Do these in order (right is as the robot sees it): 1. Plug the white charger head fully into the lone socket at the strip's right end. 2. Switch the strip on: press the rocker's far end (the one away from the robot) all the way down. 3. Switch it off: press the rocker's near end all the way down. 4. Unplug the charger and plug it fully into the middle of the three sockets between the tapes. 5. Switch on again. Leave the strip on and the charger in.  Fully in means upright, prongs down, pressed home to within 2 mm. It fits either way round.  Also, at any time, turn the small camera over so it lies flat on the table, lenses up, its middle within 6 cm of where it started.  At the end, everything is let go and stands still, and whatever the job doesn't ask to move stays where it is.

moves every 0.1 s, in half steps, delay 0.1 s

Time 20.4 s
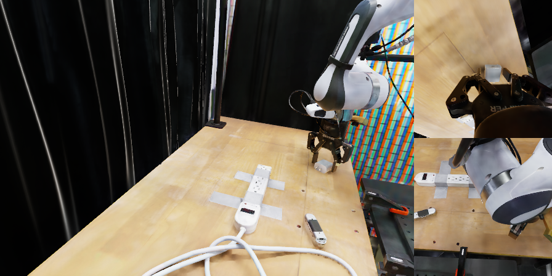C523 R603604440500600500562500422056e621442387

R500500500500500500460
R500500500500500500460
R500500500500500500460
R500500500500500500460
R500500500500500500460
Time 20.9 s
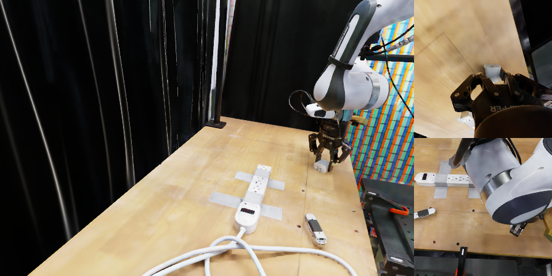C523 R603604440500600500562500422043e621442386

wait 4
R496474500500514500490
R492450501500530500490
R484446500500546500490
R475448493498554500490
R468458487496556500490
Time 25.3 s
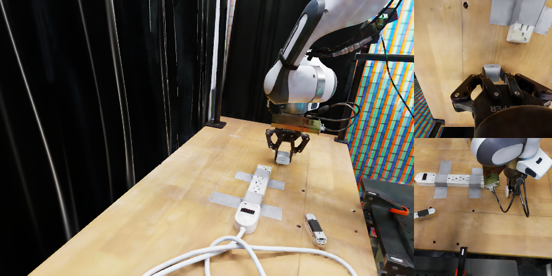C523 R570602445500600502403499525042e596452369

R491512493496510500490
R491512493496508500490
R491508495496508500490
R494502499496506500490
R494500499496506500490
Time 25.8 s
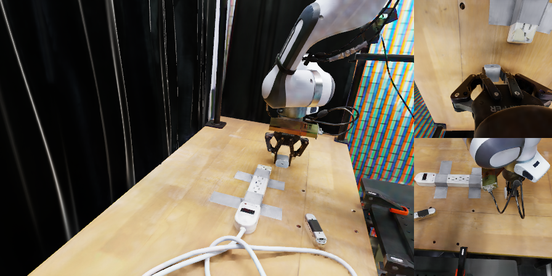C523 R570604444500600502404500527043e595454369

R494500499496506500490
R494500497496506500490
R494500497
R495500494
R495500494
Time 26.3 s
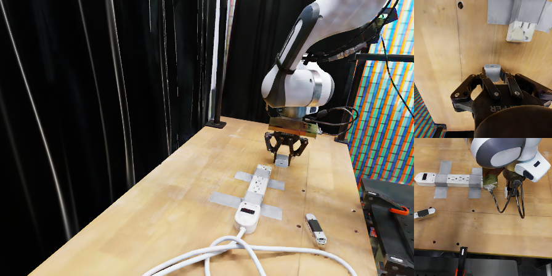C523 R569604444500600501404499529042e595454369

R497500494
R500500496
hold
hold
hold
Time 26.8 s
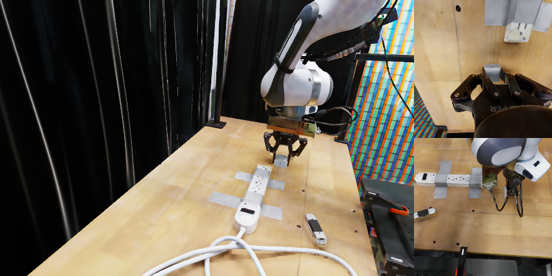C523 R569604444499600500405499530042e595454369

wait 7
R502500498500498498520
R502500498500498498520
R502500498500500498520
R500498502502500500512
R498496504
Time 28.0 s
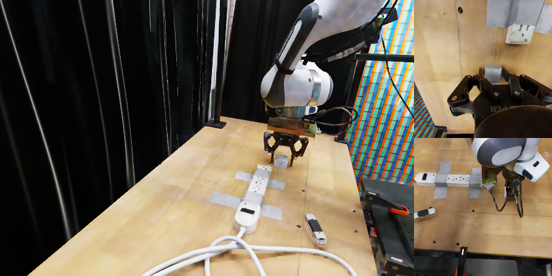C523 R569604443500600499404501529063e594454369

R498496504
R498496504
R498496504
R498496504
R498496504
R498496504
R498496504
R499496506518500496500
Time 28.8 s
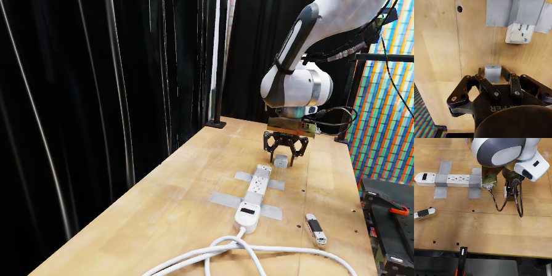C523 R569604444500600500404500529062e594454368

R499494508533502490500
R502494502545502485500
R507498493550500480500
R511502495554500478500
R518504502556500478500
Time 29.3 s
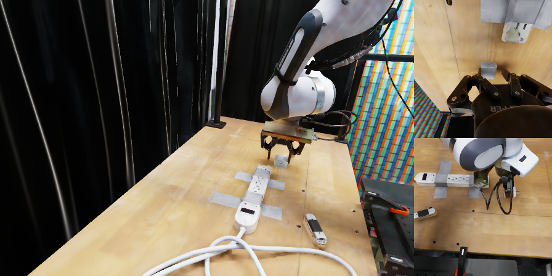C523 R566602444506597524405498530062e590458356

R521506510558500478500
R522506516558500478500
R520508522560500477500
R519508524562500477500
R517504526548500483500
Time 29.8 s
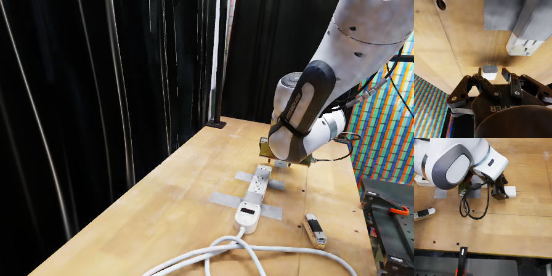C523 R567603442516584552405499530062e582473333

R515502529533498486500
R515498531519500492500
R511498529510502497500
R507498523
R504500516
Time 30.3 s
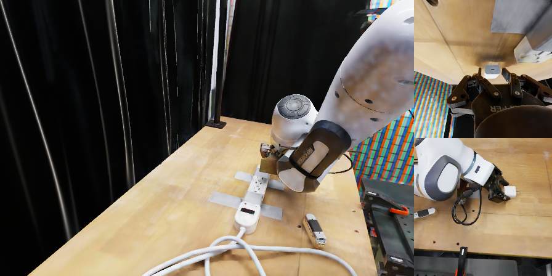C523 R569602445520574565404500529062e581487319

R503504510
R503508506
R502508502
R502508498
R502506496
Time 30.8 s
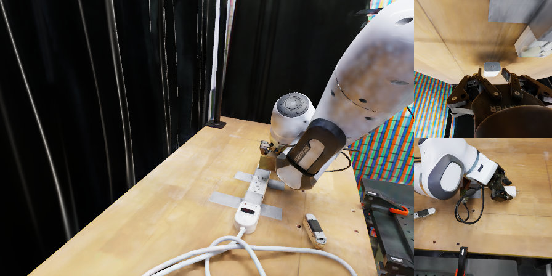C523 R569602447520574565405499530062e580488320

R501506494
R502504496
hold
hold
hold
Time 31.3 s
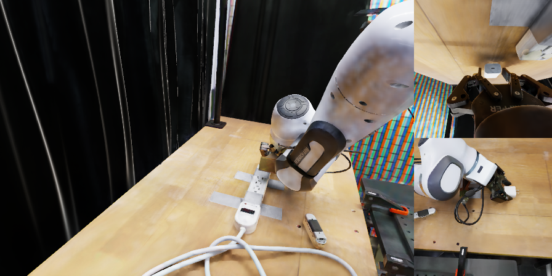C523 R569603446520574565405500530062e580488319

hold
R500500500498500500460
R500500500498500500460
R500500500498500500460
R500500498498500500460
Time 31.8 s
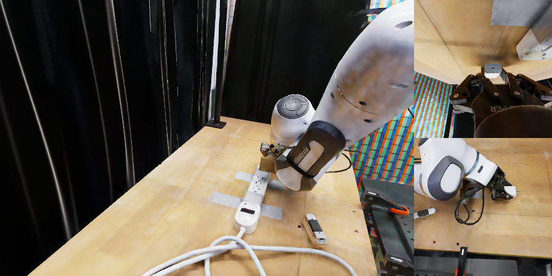C523 R569603446520574564404500530043e580488320

R498500498498500500460
R498500498498500500460
R498500498498500500460
hold
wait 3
R497464494490500503490
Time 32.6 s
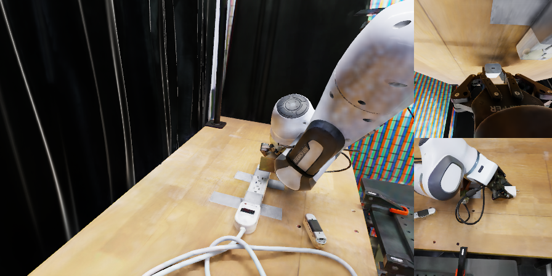C523 R569603447520574564404500529043e581486321

R497430490483500506490
R492416483467502510490
R493416473455504513490
R491432459445504516490
R491444451442502518490
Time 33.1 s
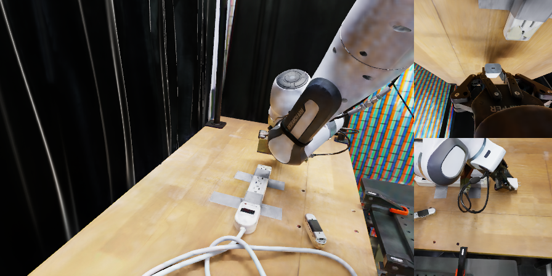C523 R565592447516583553405500530043e585472327

R490454449440500519490
R488458447440500519490
R484464445441500516490
R478466448441500516490
R474470450443500516490
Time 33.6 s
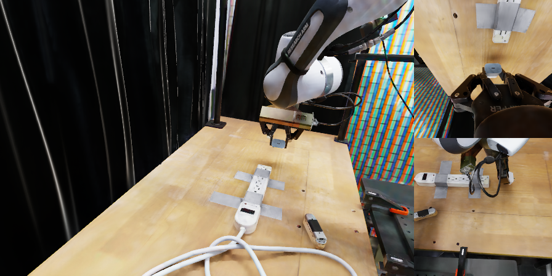C523 R563585441507597524405499531043e595452342

R477474454445500516490
R477482456447500514490
R477490454447500514490
R475498452447500514490
R473504453445502514490
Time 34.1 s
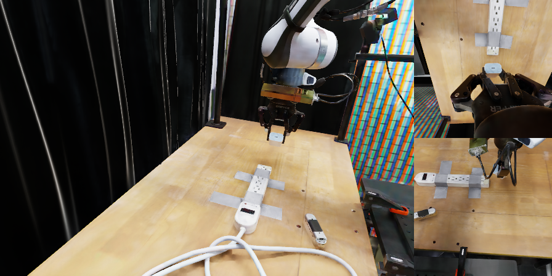C523 R558579435493599487405498531043e604443359

R475512452445502512490
R475518454445502512490
R477526456447502510490
R479536458447500508490
R481544458446500504490
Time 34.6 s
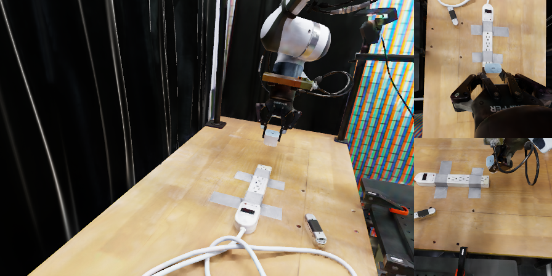C523 R553576430480589459406494532043e605445370

R483550458446500502490
R486558459450500499490
R488562463456498499490
R494560466465498494490
R499558470475498491490
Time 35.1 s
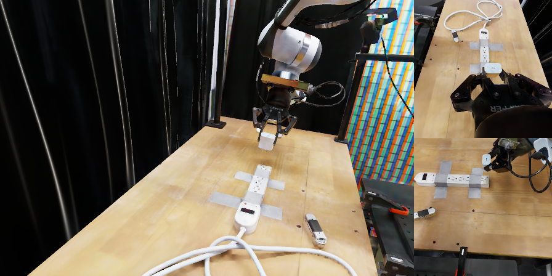C523 R549579427471571436406492534043e600454382

R501556472483500488490
R503554470488500485490
R505554469488500485490
R507554469490500485490
R509550471490500485490
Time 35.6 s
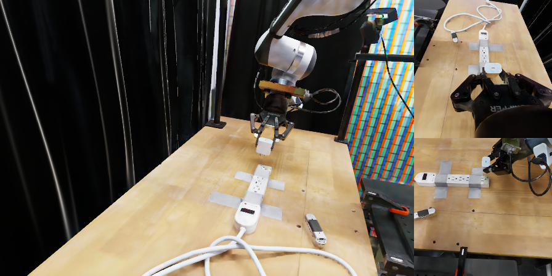C523 R548582426471569433406493533042e598458385

R511546473490500485490
R511542475490500485490
R511538475491502487490
R511538473491502487490
R511538473491502487490
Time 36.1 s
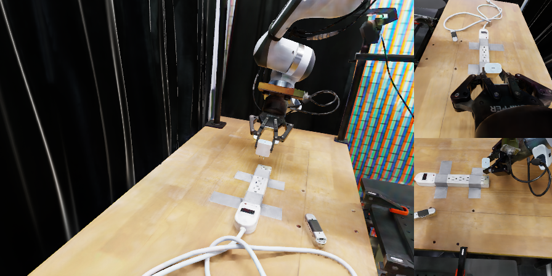C523 R548583426472569433406493533042e597459385

R509534473491502487490
R506524481493502489490
R501510490495502490490
hold
R496492502
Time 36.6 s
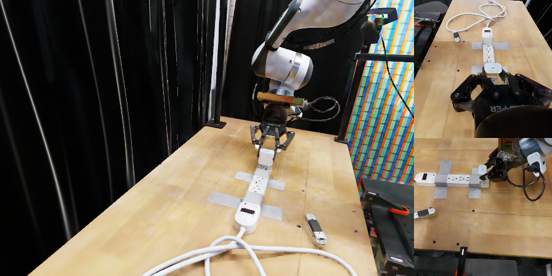C523 R550589423475567430406500533042e595462386

R498492502
R502494502
R506496499
R506496499
R506496499
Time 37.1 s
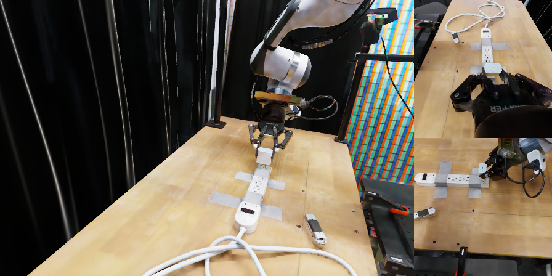C523 R549588423475567430406501534042e595463386

R506498497
R504498498
R504498496
R504498496
R504498498
R506498497
R506498497
R504498498
R504498498
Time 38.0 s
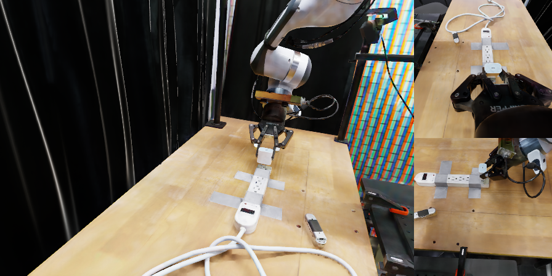C523 R549588423476567430406501534042e595462386

hold
hold
hold
hold
hold
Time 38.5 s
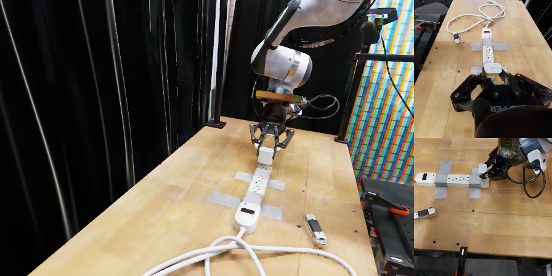C523 R550588423476567430406501534042e595462386

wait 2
R498506500
R498510500
R498510500
R498508502
R498508502
R496508502
R496508502
R496508502
R498508504
R498508504
R498506504
R498506504
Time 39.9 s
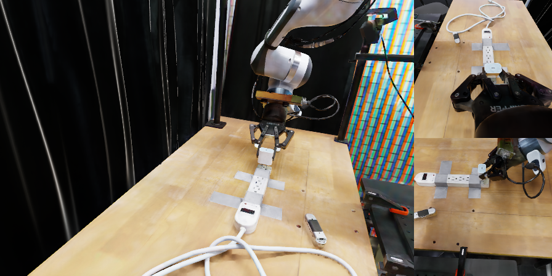C523 R549588422476567430406501533042e595462385

R500504504
R498504504
hold
R496500502
R496498502
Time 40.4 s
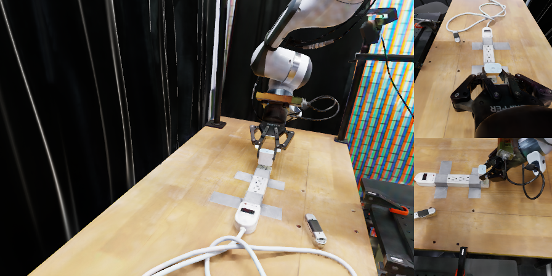C523 R550589422476568430406501533042e595462386

R496498502
R496498502
R496498502
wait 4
R498502498
R496506498
R496506498
R496506500
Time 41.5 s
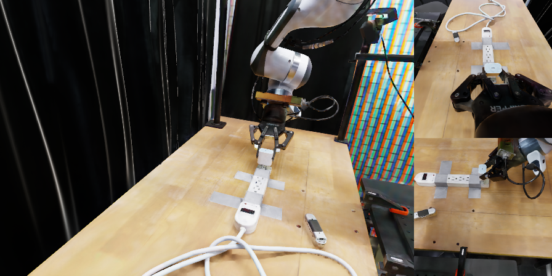C523 R549589423476568430406500533042e595463386

R498506500
R498506502
R498506502
R498506502
R498506502
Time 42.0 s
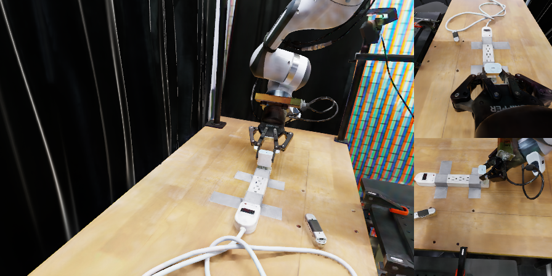C523 R549590423476567430406501533042e594463386

R498506500
R498504500
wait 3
R500506502
R502510502
R502514502
R502518502502500500490
R504522502
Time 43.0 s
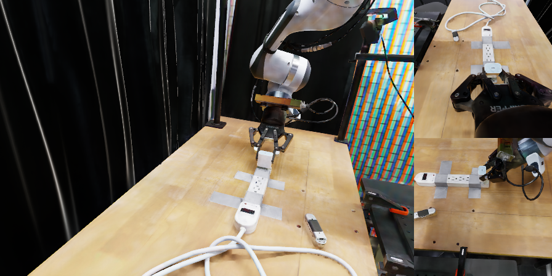C523 R549591423476567430406501533042e594464387

R504526502
R504530504
R506534503504500498490
R506538503
R508542503506500497490
R508548503506500497490
R510552503506498497490
R510556503508498495490
R511560505508498495490
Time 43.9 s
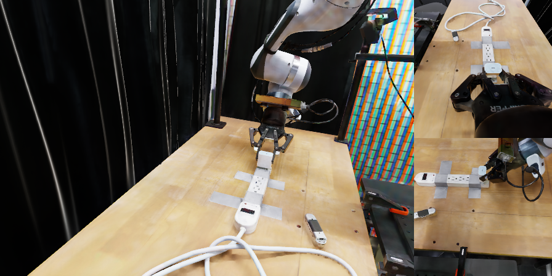C523 R549591423475567430406500534042e594464387

R513564505508498495490
R513568505508498495490
R513568505507498493490
R513564505507498493490
R512554503507498493490
R500500500500500500490
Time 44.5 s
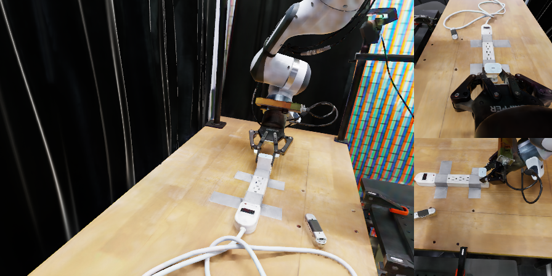C523 R549593423474567430406500534043e594465388

hold
R500498500
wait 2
R502506498502498498490
R502514498504498498490
R504518500506498495490
R506524499506498495490
R508530499506498495490
R510536501505498493490
R510540501507496493490
R512546501507496493490
R514550502507496493490
R516556502509496491490
R518560502509496491490
R521564504509496491490
R521570504509496491490
R523576504511496489490
R525580505511496489490
R527586505511496489490
R529592505513494487490
R529598507513494487490
R531602507513494487490
R533608506515494486490
R533608506515494486490
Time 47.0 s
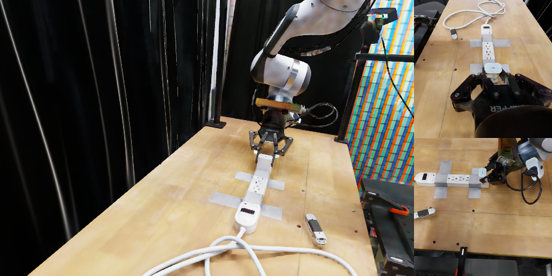C523 R549594423474566430406500534043e594465388

R533608506515494486490
R525580505513494489490
R516552502509496491490
R510532501507496493490
R504510500506498495490
R504512500506498495490
R504512500506498495490
R504512500506498495490
R504512500506498495490
R504512500506498495490
R504512500506498495490
R504512500506498495490
R504512500506498495490
R506520499506496495490
R508528501507496493490
R512536501507496493490
R514544502509496493490
R516554502509496491490
R519562504511496491490
R523570504511494489490
R525578505513494489490
R527586505513494487490
R529596507515494486490
R533604506514494484490
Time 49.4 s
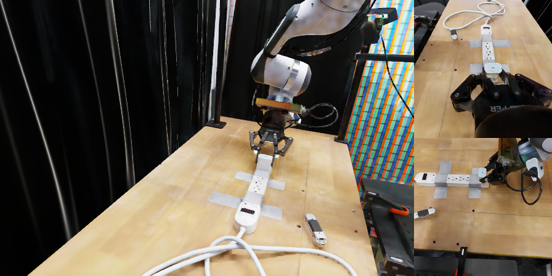C523 R549594423474566430406499535043e594465389

R535612508516494484490
R537620508518492484490
R539628510518492482490
R543638511520492482490
R543636511520492482490
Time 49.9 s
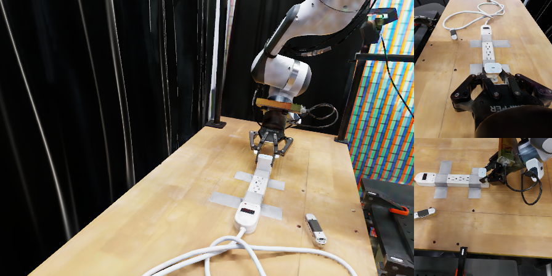C523 R549594423473565429406499535043e595465389

R543636511520492480490
R543636511520492480490
R543636511520492480490
R543636511520492480490
R543636511520492480490
R543636511520492480490
R543636511520492480490
R543636511520492480490
R543636511520492480490
R543636511520492480490
R543636511520492480490
R543636511520492480490
R500500500500500500490
hold
R502498500
hold
